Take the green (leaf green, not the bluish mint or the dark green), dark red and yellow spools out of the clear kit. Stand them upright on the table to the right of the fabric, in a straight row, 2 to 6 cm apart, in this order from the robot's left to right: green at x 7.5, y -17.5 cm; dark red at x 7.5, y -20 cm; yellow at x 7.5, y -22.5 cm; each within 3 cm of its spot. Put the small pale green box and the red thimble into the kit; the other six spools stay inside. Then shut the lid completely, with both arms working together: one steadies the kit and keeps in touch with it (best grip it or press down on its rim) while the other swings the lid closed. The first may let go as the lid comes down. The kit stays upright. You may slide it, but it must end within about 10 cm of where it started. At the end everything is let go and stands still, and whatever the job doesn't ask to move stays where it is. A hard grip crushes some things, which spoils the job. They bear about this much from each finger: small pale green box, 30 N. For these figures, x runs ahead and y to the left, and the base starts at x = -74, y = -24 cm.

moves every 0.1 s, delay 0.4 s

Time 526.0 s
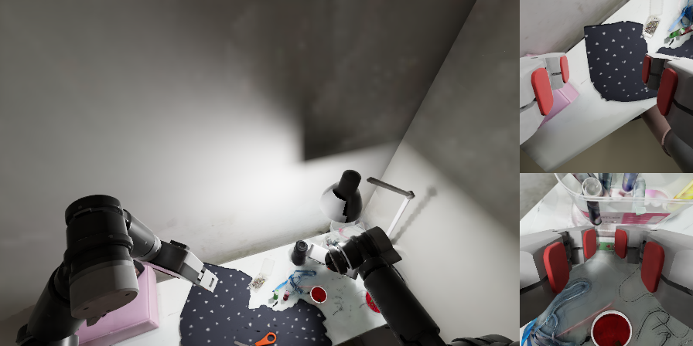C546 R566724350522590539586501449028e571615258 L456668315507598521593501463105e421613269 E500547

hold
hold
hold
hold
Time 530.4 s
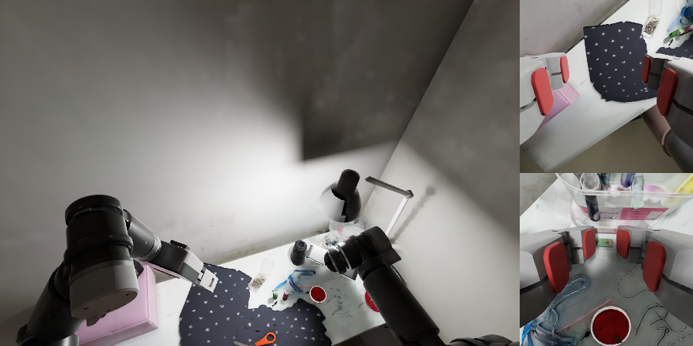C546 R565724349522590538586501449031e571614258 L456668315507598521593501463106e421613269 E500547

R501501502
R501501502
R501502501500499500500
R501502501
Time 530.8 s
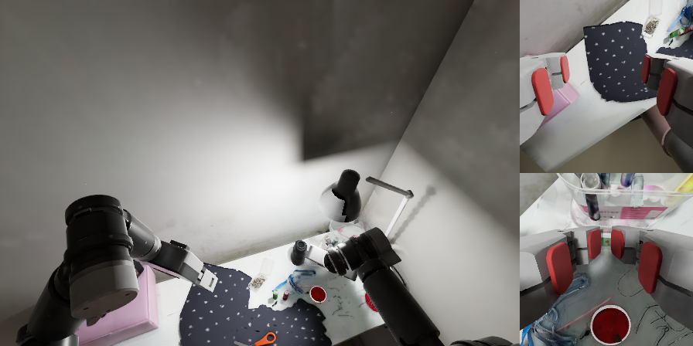C546 R565724349522590539586501449021e571615258 L456668315507598521593501463105e421613269 E500547

R501501502
R500501502
R500500500
R500500500 B500500500
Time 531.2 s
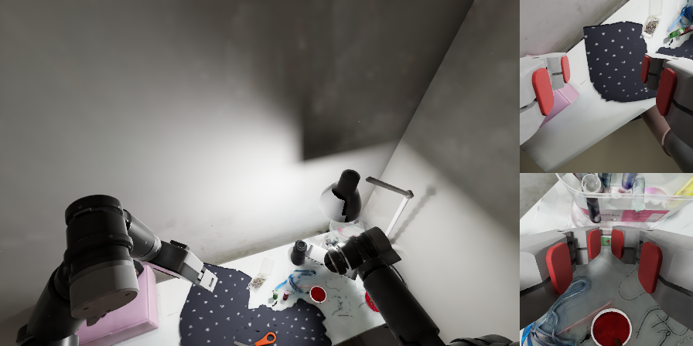C546 R565725350522590539586501450021e571615258 L456668315507598521593501463105e421613269 E500547

R505501499
R501497498
hold
hold
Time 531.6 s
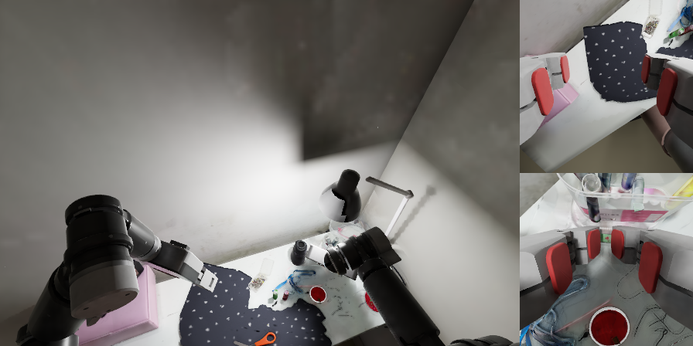C546 R565724350522590539587501451021e571615258 L456668315507598521593501463106e421613269 E500547

hold
hold
hold
hold
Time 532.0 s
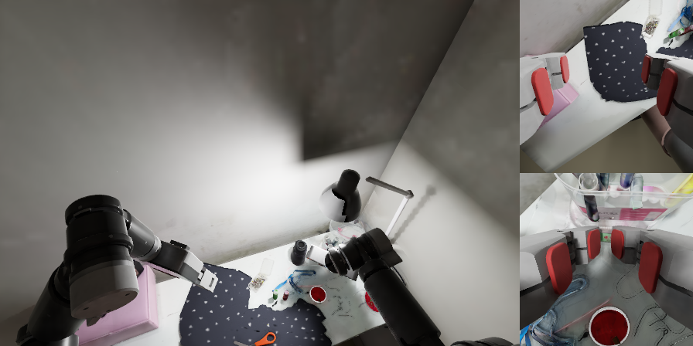C546 R566724349522590539586501450021e571615257 L456668315507598521593501463105e421613269 E500547

hold
hold
hold
hold
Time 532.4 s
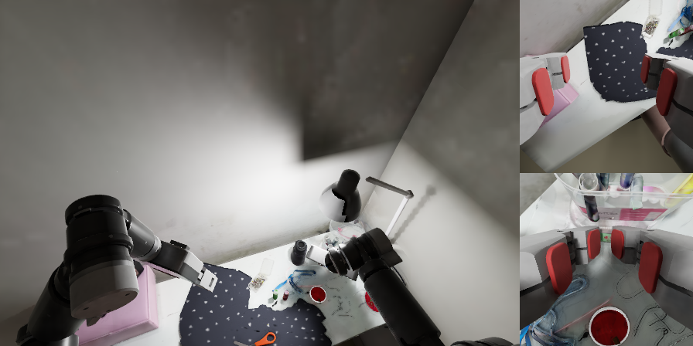C546 R566724349522590539586501450021e571615257 L456668315507598521593501463105e421613269 E500547

hold
hold
hold
hold
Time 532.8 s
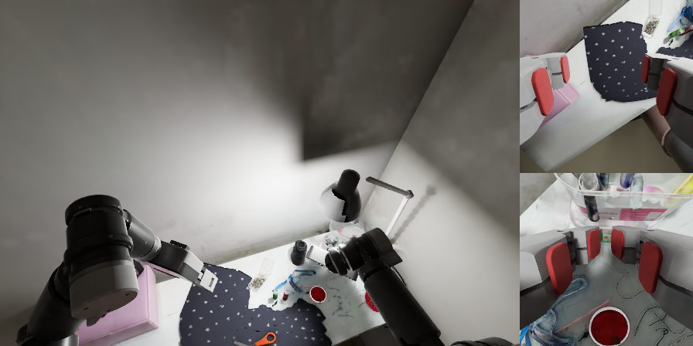C546 R566724349522590539586501450021e571615257 L456668315507598521593501463105e421613269 E500547

hold
hold
hold
hold
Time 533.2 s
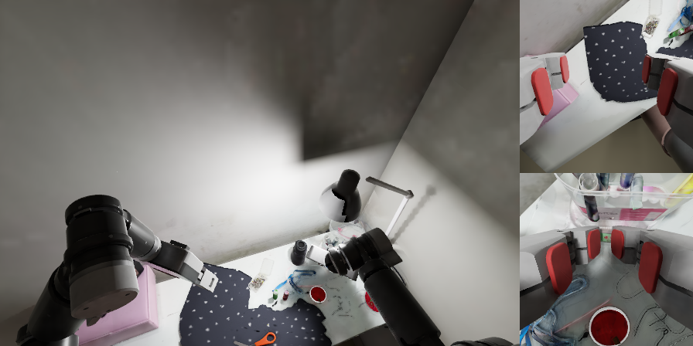C546 R566724349522590539586501450021e571615257 L456668315507598521593501463105e421613269 E500547

hold
hold
hold
hold
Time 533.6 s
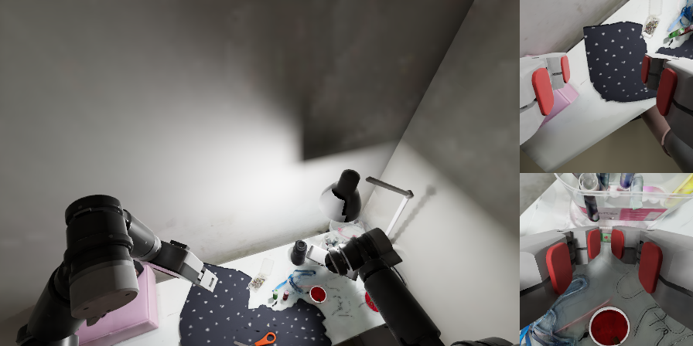C546 R566724349522590539586501450021e571615257 L456668315507598521593501463104e421613269 E500547

hold
hold
hold
hold
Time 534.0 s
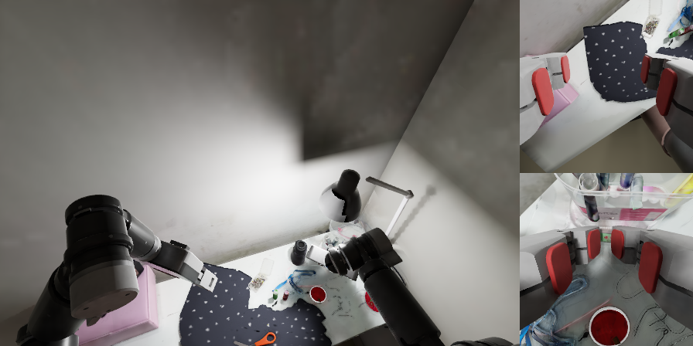C546 R566724349522590539586501450021e571615257 L456668315507598521593501463105e421613269 E500547

hold
hold
hold
hold
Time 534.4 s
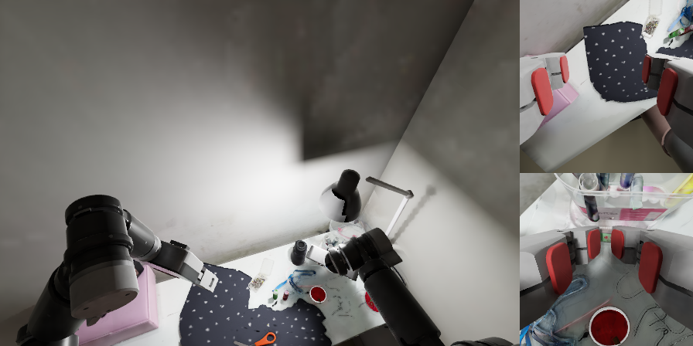C546 R566724349522590539586501450021e571615257 L456668315507598521593501463105e421613269 E500547

hold
hold
hold
hold
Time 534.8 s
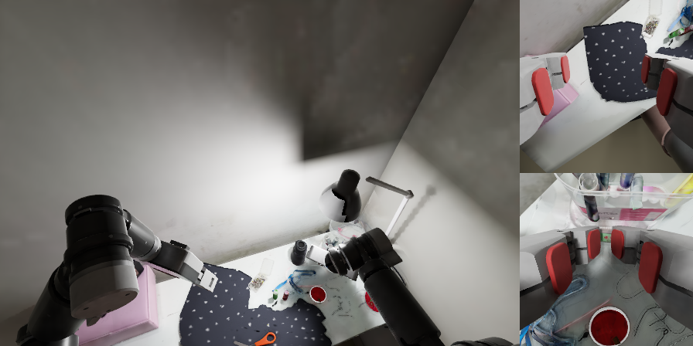C546 R566724349522590539586501450021e571615257 L456668315507598521593501463104e421613269 E500547

hold
hold
hold
hold
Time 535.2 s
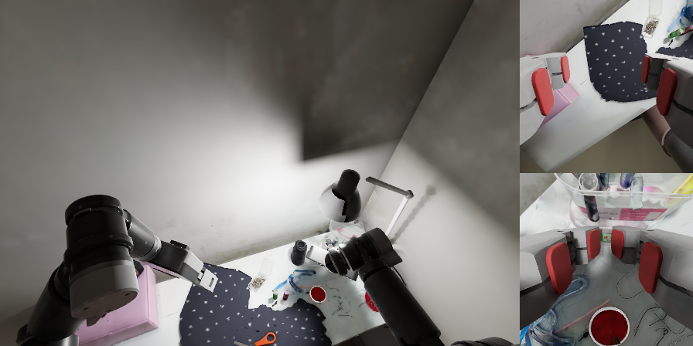C546 R566724349522590539586501450021e571615257 L456668315507598521593501463105e421613269 E500547

hold
hold
hold
hold
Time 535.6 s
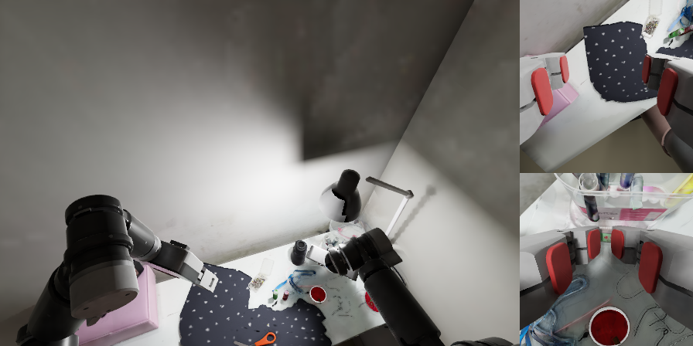C546 R566724349522590539586501450021e571615257 L456668315507598521593501463105e421613269 E500547

hold
hold
hold
hold
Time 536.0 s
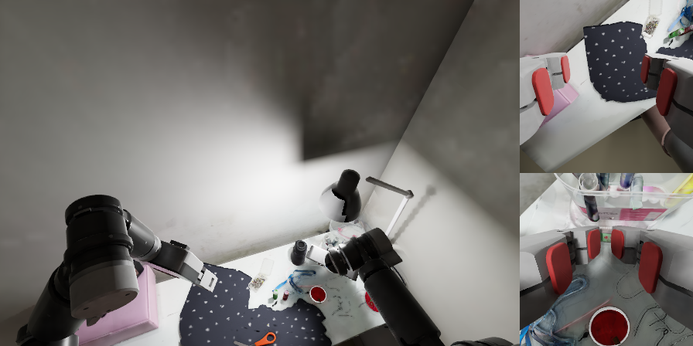C546 R566724349522590539586501450021e571615257 L456668315507598521593501463105e421613269 E500547

hold
hold
hold
hold
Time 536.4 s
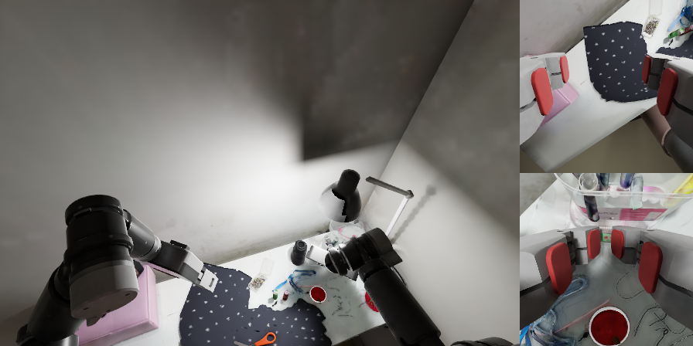C546 R566724349522590539586501450021e571615257 L456668315507598521593501463106e421613269 E500547

hold
hold
hold
hold
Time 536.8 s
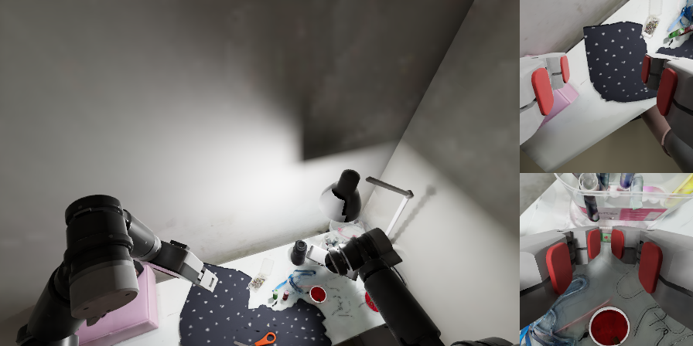C546 R566724349522590539586501450021e571615257 L456668315507598521593501463105e421613269 E500547

hold
hold
hold
hold
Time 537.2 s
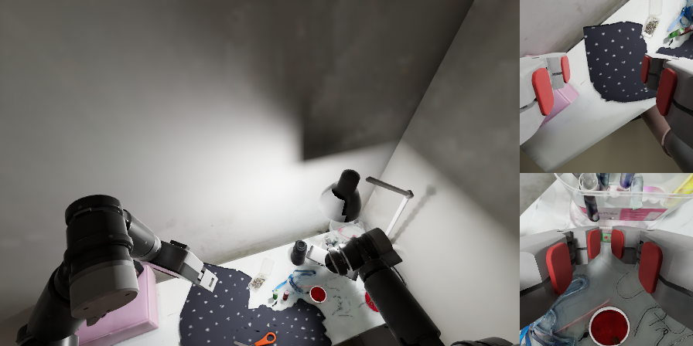C546 R566724349522590539586501450021e571615257 L456668315507598521593501463105e421613269 E500547

hold
hold
hold
hold
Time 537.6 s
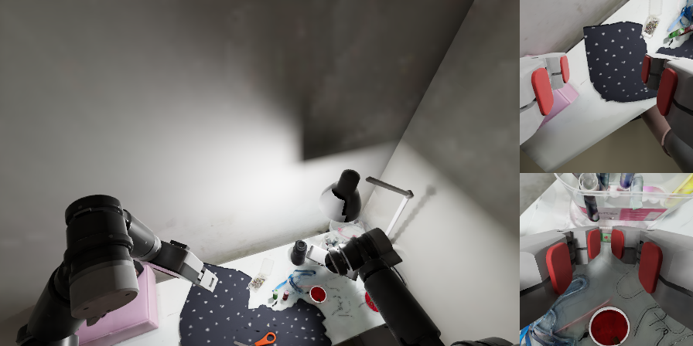C546 R566724349522590539586501450021e571615257 L456668315507598521593501463106e421613269 E500547

hold
hold
hold
hold
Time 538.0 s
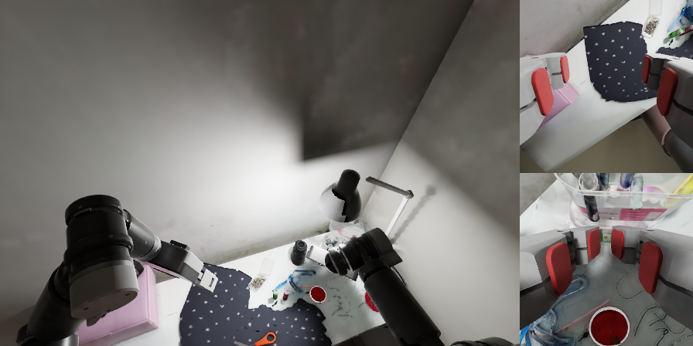C546 R566724349522590539586501450021e571615257 L456668315507598521593501463105e421613269 E500547

hold
hold
hold
hold
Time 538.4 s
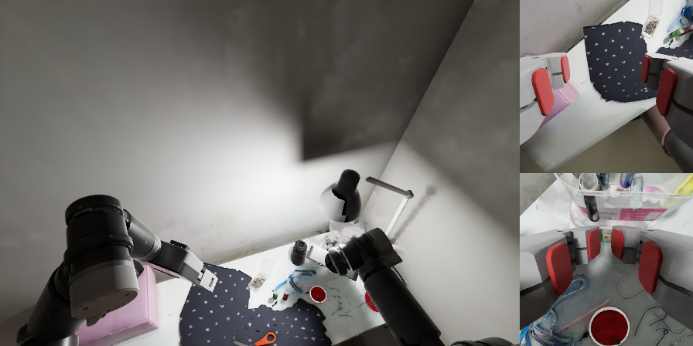C546 R566724349522590539586501450021e571615257 L456668315507598521593501463104e421613269 E500547

hold
hold
hold
hold
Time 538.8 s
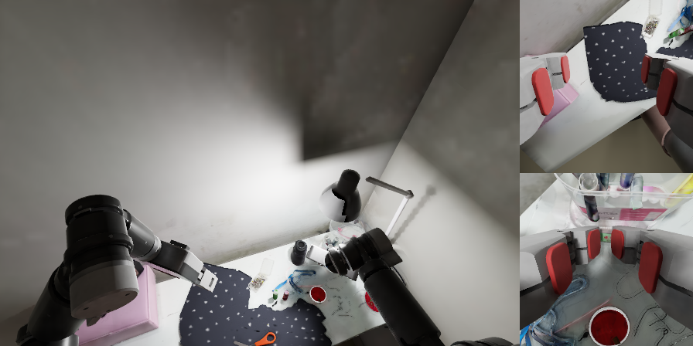C546 R566724349522590539586501450021e571615257 L456668315507598521593501463105e421613269 E500547

hold
hold
hold
hold
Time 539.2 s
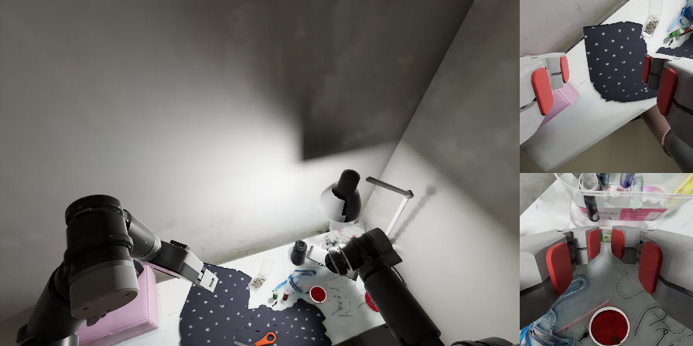C546 R566724349522590539586501450021e571615257 L456668315507598521593501463105e421613269 E500547

hold
hold
hold
hold
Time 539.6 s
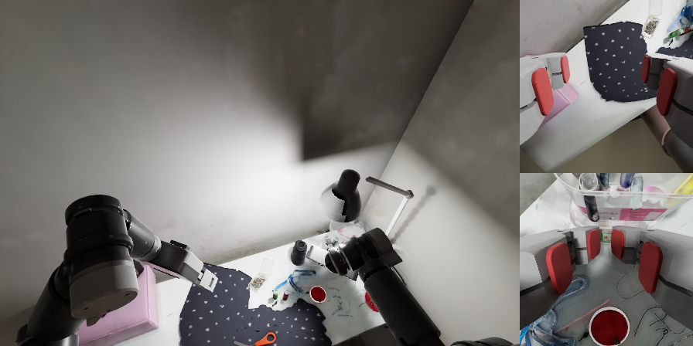C546 R566724349522590539586501450021e571615257 L456668315507598521593501463104e421613269 E500547

hold
hold
hold
hold
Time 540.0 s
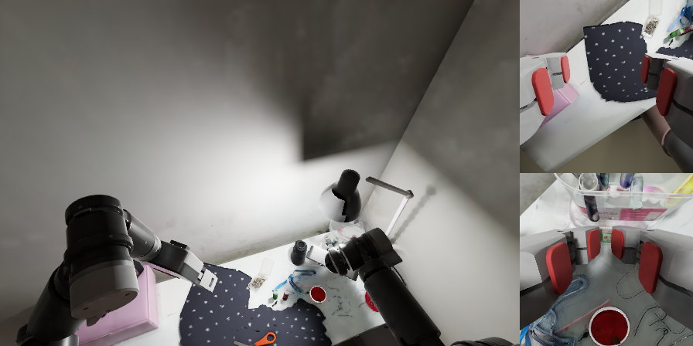C546 R566724349522590539586501450021e571615257 L456668315507598521593501463105e421613269 E500547

hold
hold
hold
hold
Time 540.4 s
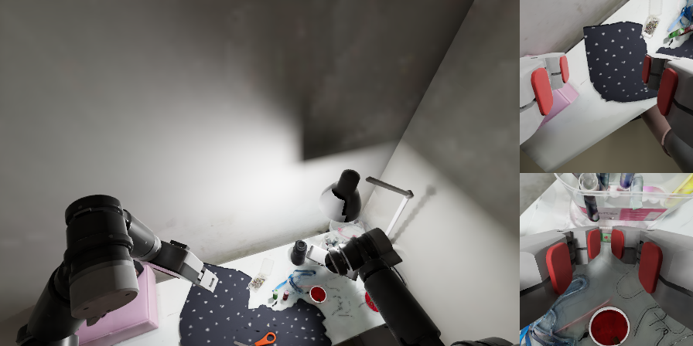C546 R566724349522590539586501450021e571615257 L456668315507598521593501463105e421613269 E500547

hold
hold
hold
hold
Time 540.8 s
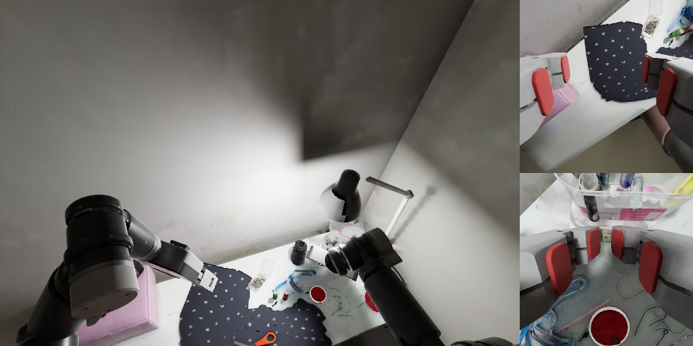C546 R566724349522590539586501450021e571615257 L456668315507598521593501463104e421613269 E500547

hold
hold
hold
hold
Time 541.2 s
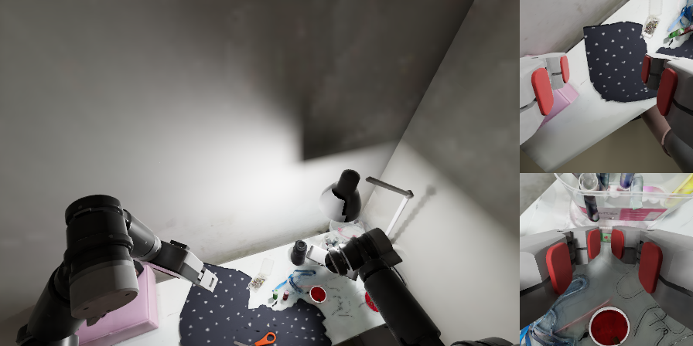C546 R566724349522590539586501450021e571615257 L456668315507598521593501463106e421613269 E500547

hold
hold
hold
hold
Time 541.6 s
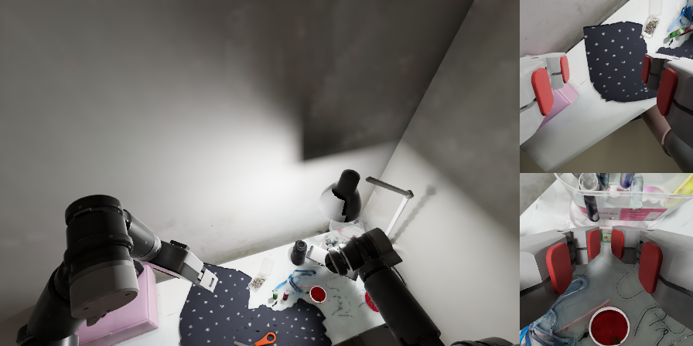C546 R566724349522590539586501450021e571615257 L456668315507598521593501463105e421613269 E500547

hold
hold
hold
hold
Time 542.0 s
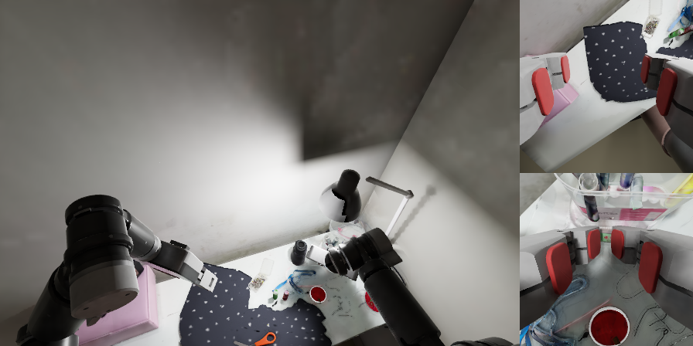C546 R566724349522590539586501450021e571615257 L456668315507598521593501463105e421613269 E500547

hold
R498496497500500500515
R497492494500500500515
R498493496502499499500
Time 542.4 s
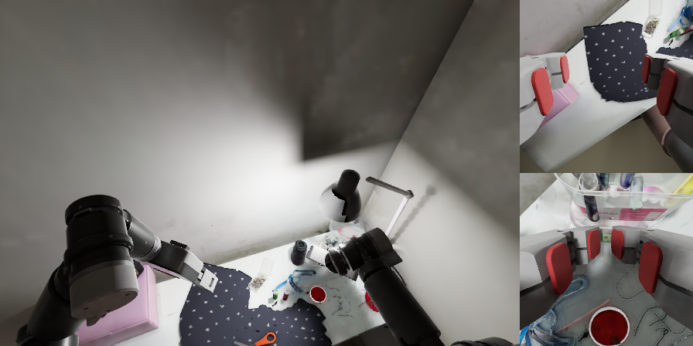C546 R566724349522590539586501450021e571615257 L456668315507598521593501463106e421613269 E500547

R499495499505499497500
R499497499508498496500
R499497500510497495500
R500498500512497494500
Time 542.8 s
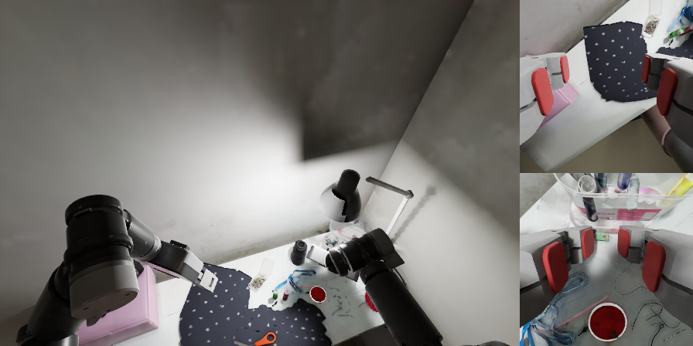C546 R565722348522589539587501450036e571616255 L456668315507598521593501463105e421613269 E500547

R500498501513497493500
R500500499511496494500
R498499500510496495500
R500499500507498496500
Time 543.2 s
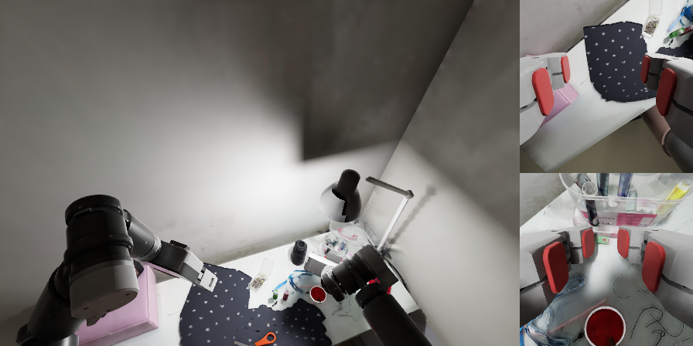C546 R566720349527581552588502452036e571618247 L456668315507598521593501463105e421613269 E500547

R499500500504499497500
hold
hold
hold
